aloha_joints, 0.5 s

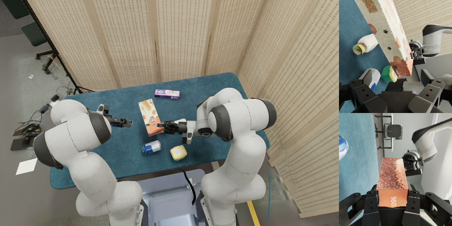R joints -5 14 11 -152 103 97 58, 389 34 189, 15 99 -2, -2 2 100, 39. L joints 5 9 19 -137 -60 90 34, 414 200 213, -4 -94 -33, -33 -30 89, 85. Camera -168 11 1176, 55 -3 -83, -9 -100 -2
[0.085, 0.154, 0.335, -2.390, -1.041, 1.572, 0.595, 1.00, -0.083, 0.238, 0.195, -2.645, 1.798, 1.699, 1.014, 0.46]

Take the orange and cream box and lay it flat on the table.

[0.127, 0.305, 0.331, -2.409, -1.288, 1.465, 0.523, 1.00, -0.079, 0.279, 0.198, -2.599, 1.801, 1.695, 1.037, 0.00]
